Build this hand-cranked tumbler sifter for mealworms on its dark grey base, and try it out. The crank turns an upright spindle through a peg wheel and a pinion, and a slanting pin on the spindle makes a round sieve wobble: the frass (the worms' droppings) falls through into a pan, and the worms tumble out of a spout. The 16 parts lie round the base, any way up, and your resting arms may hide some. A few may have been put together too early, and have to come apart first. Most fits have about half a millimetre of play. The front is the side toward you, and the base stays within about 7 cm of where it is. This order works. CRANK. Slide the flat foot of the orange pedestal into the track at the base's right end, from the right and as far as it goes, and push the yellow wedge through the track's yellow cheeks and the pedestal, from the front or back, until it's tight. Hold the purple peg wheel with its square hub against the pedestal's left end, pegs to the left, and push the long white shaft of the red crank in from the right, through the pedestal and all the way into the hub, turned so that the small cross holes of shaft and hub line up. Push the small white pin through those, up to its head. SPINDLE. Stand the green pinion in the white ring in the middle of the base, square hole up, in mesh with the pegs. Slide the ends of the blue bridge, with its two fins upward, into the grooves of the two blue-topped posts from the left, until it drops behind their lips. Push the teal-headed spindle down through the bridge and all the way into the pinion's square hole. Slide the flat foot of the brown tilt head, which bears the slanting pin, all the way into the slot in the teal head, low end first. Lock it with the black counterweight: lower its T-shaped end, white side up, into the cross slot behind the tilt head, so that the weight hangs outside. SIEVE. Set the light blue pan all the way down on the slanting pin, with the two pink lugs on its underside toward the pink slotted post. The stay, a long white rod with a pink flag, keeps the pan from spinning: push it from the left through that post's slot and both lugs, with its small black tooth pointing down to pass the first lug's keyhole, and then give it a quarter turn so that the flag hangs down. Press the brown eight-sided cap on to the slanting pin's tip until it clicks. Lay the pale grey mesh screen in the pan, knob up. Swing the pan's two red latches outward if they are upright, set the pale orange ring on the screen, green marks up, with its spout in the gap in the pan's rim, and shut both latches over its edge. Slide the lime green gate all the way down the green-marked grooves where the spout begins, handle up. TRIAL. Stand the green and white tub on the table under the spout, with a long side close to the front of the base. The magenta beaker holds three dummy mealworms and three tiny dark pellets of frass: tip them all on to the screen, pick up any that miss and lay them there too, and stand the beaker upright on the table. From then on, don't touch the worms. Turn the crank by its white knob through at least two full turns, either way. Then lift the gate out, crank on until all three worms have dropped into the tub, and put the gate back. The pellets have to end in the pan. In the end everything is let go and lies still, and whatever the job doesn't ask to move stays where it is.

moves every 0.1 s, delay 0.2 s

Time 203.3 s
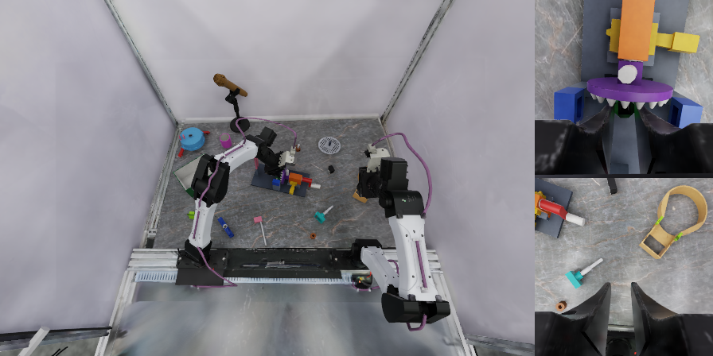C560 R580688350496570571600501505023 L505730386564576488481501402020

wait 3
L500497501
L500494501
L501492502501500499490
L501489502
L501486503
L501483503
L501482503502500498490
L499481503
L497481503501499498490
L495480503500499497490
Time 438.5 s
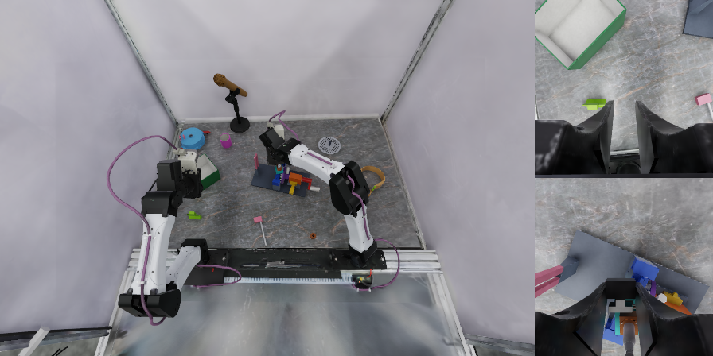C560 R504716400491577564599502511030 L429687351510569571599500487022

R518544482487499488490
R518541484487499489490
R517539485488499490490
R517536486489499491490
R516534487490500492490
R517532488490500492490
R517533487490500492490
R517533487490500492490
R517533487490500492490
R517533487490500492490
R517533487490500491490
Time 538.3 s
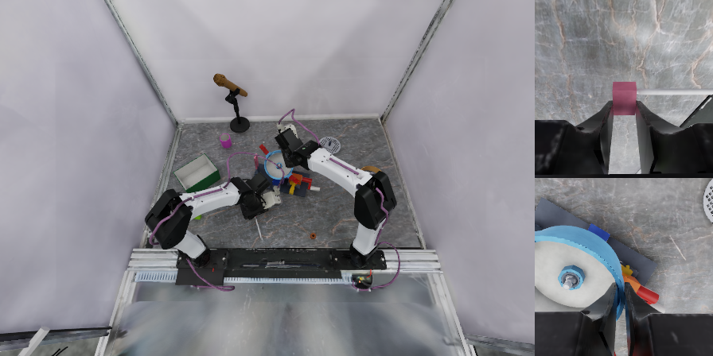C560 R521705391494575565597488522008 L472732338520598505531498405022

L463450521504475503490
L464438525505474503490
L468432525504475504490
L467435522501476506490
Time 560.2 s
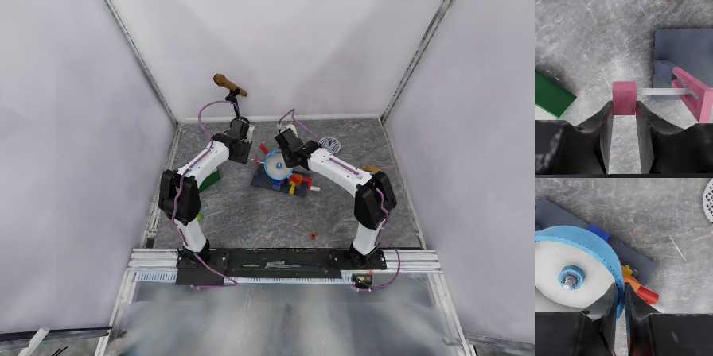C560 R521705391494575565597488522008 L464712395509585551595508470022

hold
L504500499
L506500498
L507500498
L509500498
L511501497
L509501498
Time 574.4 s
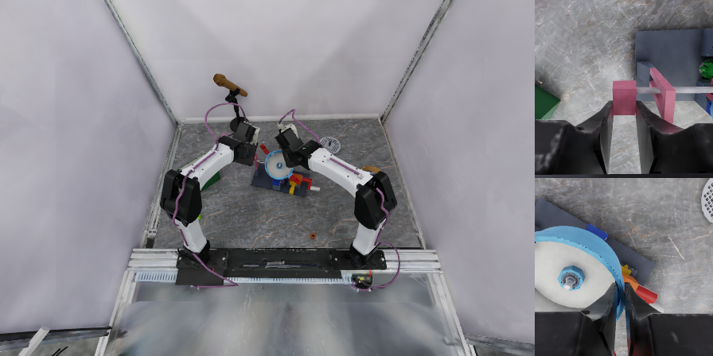C560 R521705391495575565597488521008 L470713393513585552595505469022

hold
hold
hold
hold
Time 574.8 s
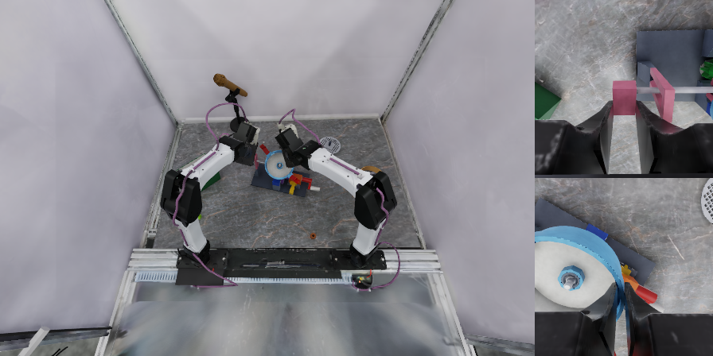C560 R521705391495575566597488521008 L470712393511584552595506470022

hold
L504500499503501499490
L506501498506501499490
L506501498506501498490
L505501499505501498490
L505501499503501498490
L505502499502501498490
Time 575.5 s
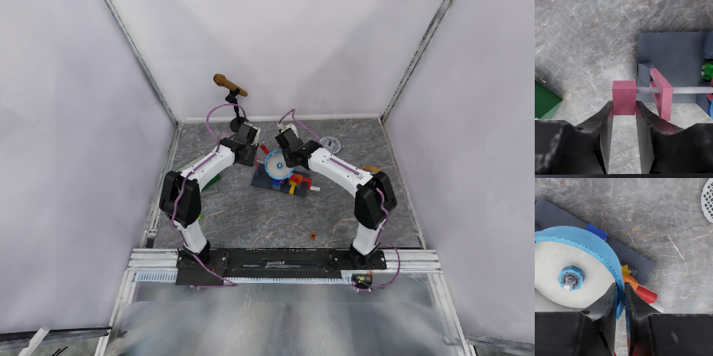C560 R521705391495575565597488521008 L471712393510583555595508470022

L505502499502501497490
L505502499502501497490
L505502499502501497490
L505502499502501497490
L503501500506502498490
L501501501511503498490
L501501501518504496490
L501501502523504495490
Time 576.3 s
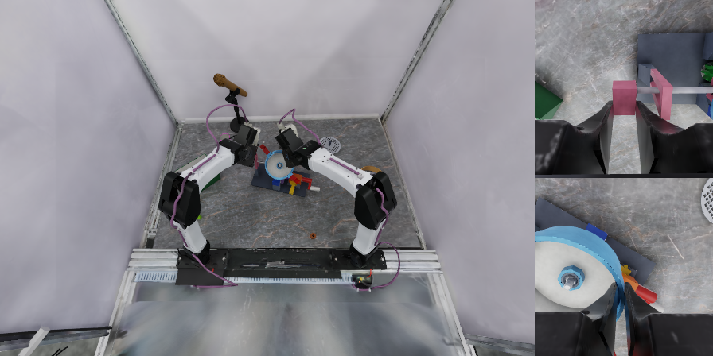C560 R521705391495575565597488521008 L471712393511581557595508471022

L501501502525504494490
L501501502526504494490
L502501502525505494490
L502500502525504494490
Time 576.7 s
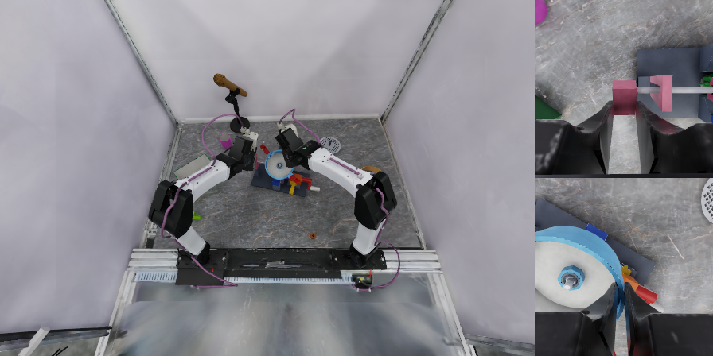C560 R521705391495575565597488521008 L471713393516567573595509471022

L502501502524504495490
L501502502524504495490
L501504501522504496490
L501505501522504497490
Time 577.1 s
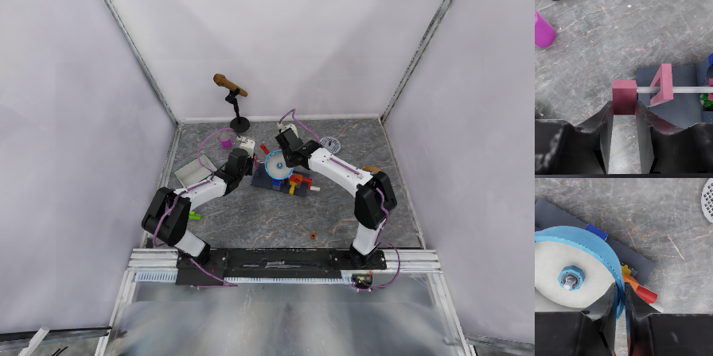C560 R521705391495575565597488521008 L471714394522547586595509471022

L502505501521504497490
L503504500520505497490
L503504500520505498490
L503503499519506498490
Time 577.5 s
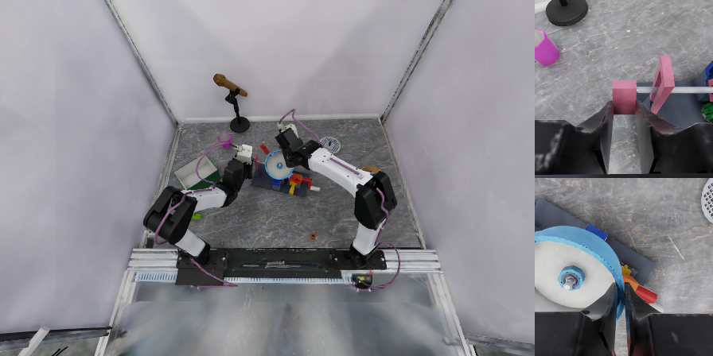C560 R521705391495575565597488521008 L471714394526527593595508471022

L502502499518505499490
L501502498515505500490
L500498497511504501490
L500495497507502500490
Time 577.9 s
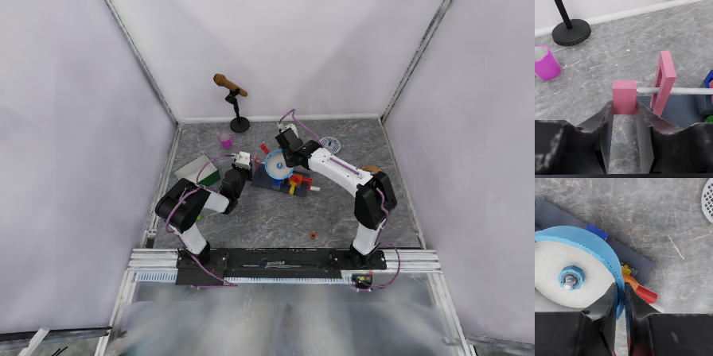C560 R521705391495575565597488521008 L471715395527509596596508472022

L500496496504502501490
L500497496503502501490
L500497496503502501490
L500497496503502501490
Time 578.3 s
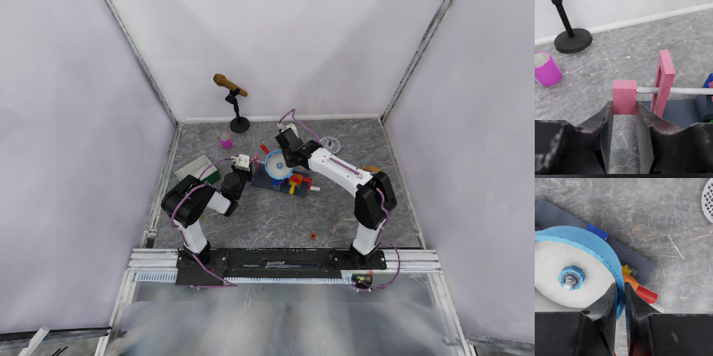C560 R521705391495575565597488521008 L471715395528504596596508472022

L500497496503502501490
L500497496503502501490
L500498497503502501490
L500498497
L501499498
L501500498
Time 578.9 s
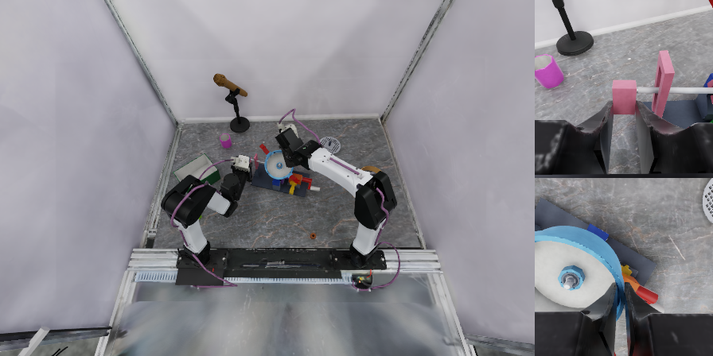C560 R521705391494575565597489522008 L471714395528502596596510472022

L499502499499500500490
L498505500498499501490
L498505500
L498505500
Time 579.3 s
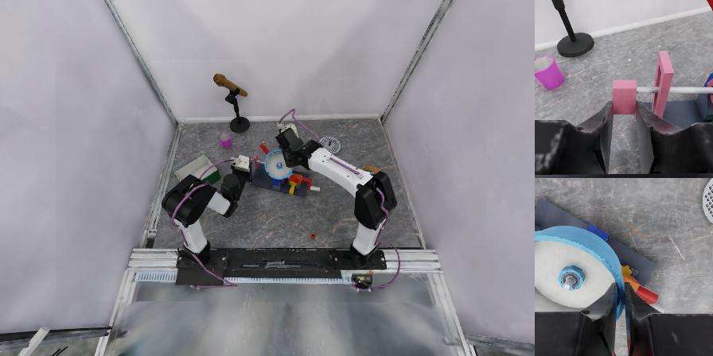C560 R521705391494575565597489522008 L471714395528501596595510472022

L500503499499500500490
L503501499
L503501499499501499519
L503501499499500500519
L503501499499500500518
L497504501
L497504501
L497504501
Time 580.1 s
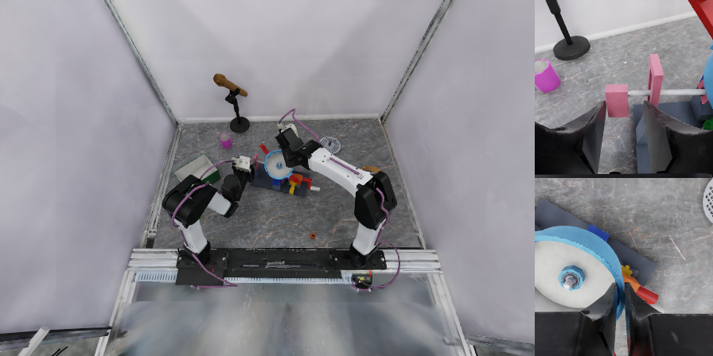C560 R521705391494575565597489522008 L472713394530500595595510470039

L497504501
L497504501
L497504501
L497504501
L497504501
L497502501
L497500501
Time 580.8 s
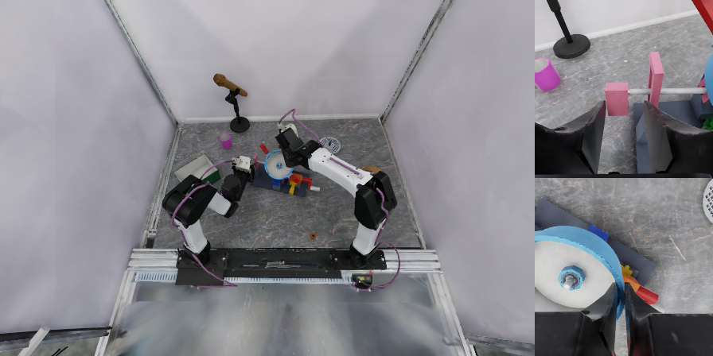C560 R521705391494575565597489522008 L472714394530501596595510470039

L498498502
L498496502
L498495502
L498495502
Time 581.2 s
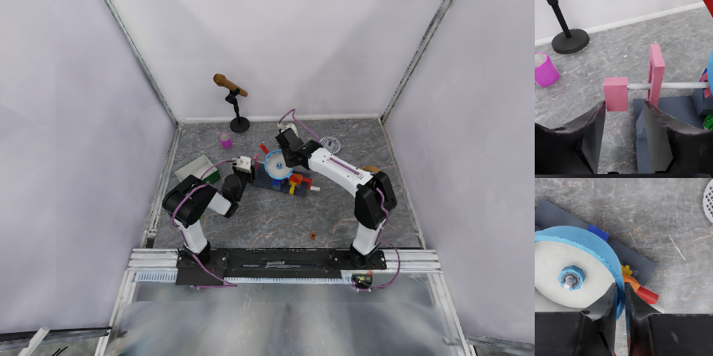C560 R521705391494575565597489522008 L472715394529504595595510470039

L498495502
L498495502
L499495502
L499496502
L499498502
L499498501
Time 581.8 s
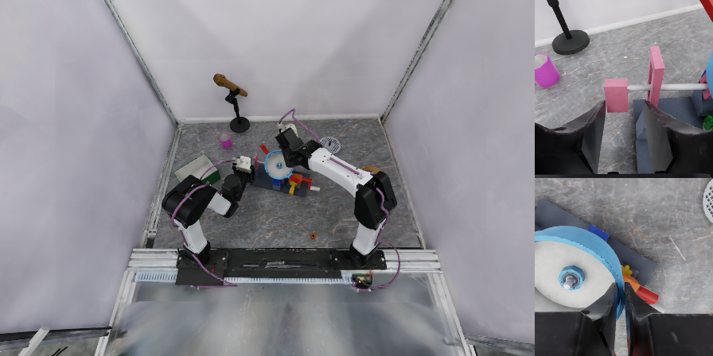C560 R521705391494575565597489522008 L472715394529503596595510470039

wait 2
R501500500500501499524 L497498497501499499500
R501500500500501499524 L495497493501498499500
R499490497501501500521 L492497485
R496482491501500502500 L489499477500498498500
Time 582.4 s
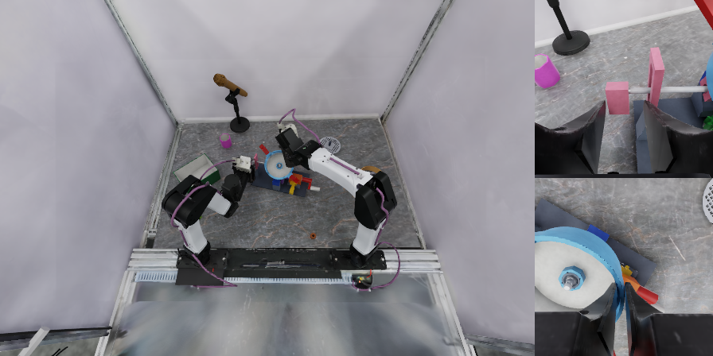C560 R521705391494575566597489521020 L472714394529503596595510471039

R497476484 L489504474
R498471478 L492508475
R504468467497498500514 L493508484496499500500
R509465460496498500514 L493508491495500502500
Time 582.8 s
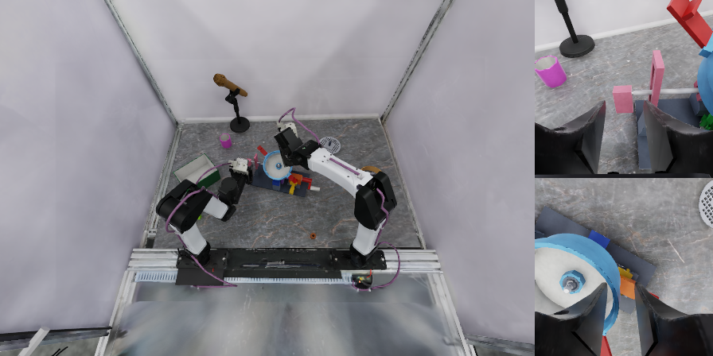C560 R520703391495573568597489520031 L470711390528499596596508472039

R513474452492496499511 L492505494494500502500
R517486445489494497500 L491506495492500504500
R518497445486493496500 L491508496491500504500
R518508441484491495500 L489510496489500505500
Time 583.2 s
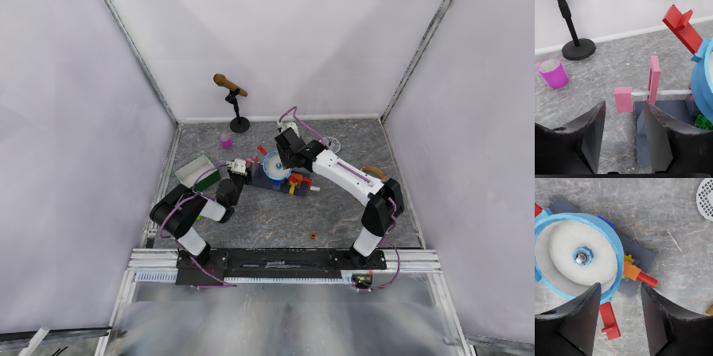C560 R520694383492573567597490522045 L469708388528498596596508472039

R519517437482489494500 L488511496488500506500
R520522434480488493500 L488511495487501506500
R519524435480488493500 L487511493486501506500
R519526437481487494500 L486513492485501506500
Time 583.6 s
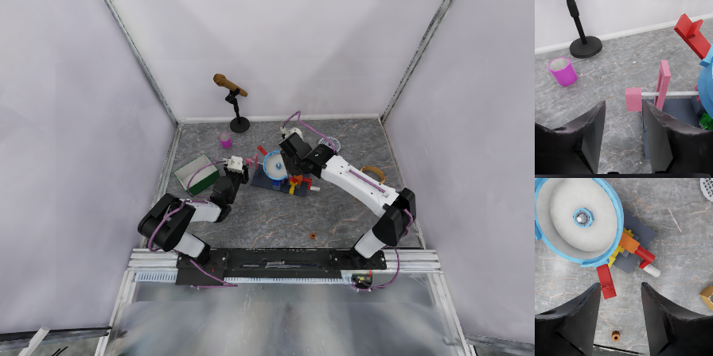C560 R524692372490578562595490528045 L465704388526502597596509474039

R519529437481487493500 L486515490484501506500
R516525449484489494500 L491518492486502506500
R513526452485489495500 L490519490485502505500
R512530453485489496500 L488518489484501505500
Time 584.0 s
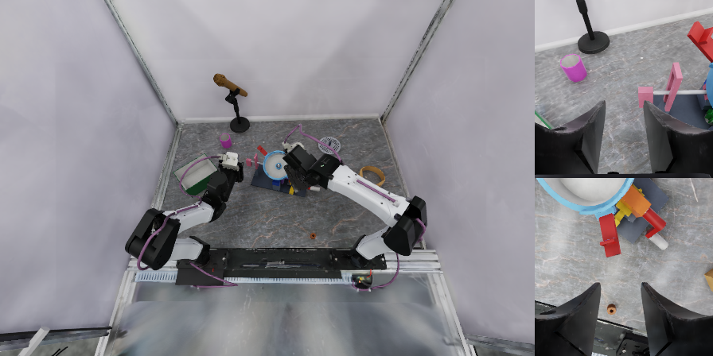C560 R527698358488585551592491538045 L461701386524508597596510475039

R513536448484488496500 L484515487484500505500
R513537449484487496500 L483509485485500504500
R512536451485487497500 L483511484484500504500
R512537453485488497500 L482515482482500504500
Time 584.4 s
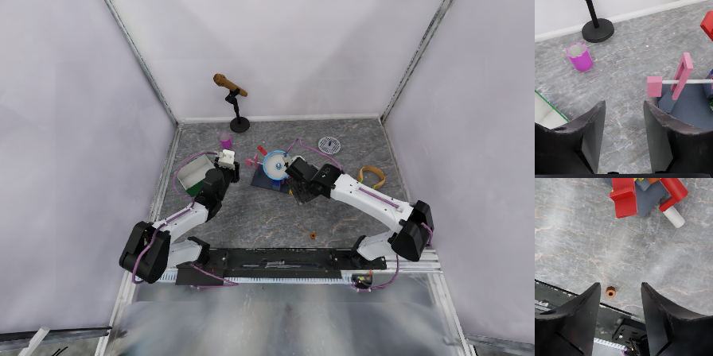C560 R530706348487590542589492545045 L456699384523517596596511475039

R509529462488490497500 L487518485484501504500
R510529463488490497500 L487518483483501503500
R511531463488490497500 L486516481483500503500
R515538459487489497500 L483512479482499503500
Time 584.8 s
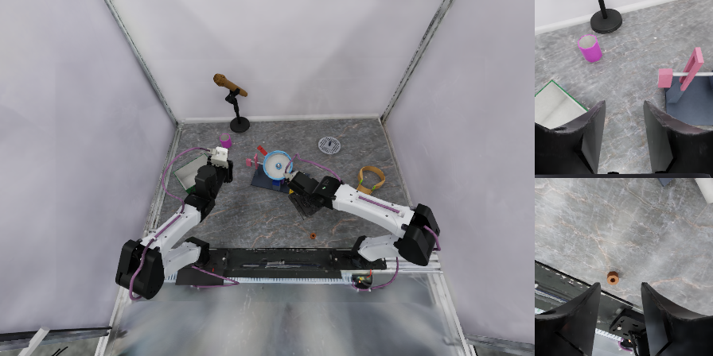C560 R532715338487594532585494552045 L451696381521524595596511476039

R518540456487489496500 L478506473481498502500
R517539457487489497500 L475505468479498501500
R513528466489491498500 L481512471481499501500
R511522473490493498500 L482513467479498500500
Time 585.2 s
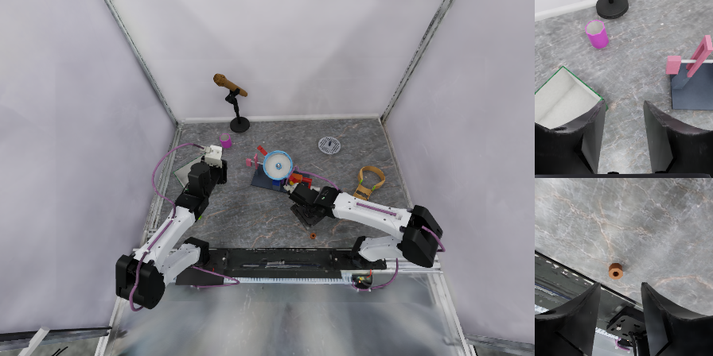C560 R535725330487596525581496558045 L445693376518533593597511478039

R510517477492493499500 L483515463477498500500
R510515478492494498500 L485514467478498500500
R512512480492495497500 L483507464479497499500
R511509485493496496500 L486508463479498498500
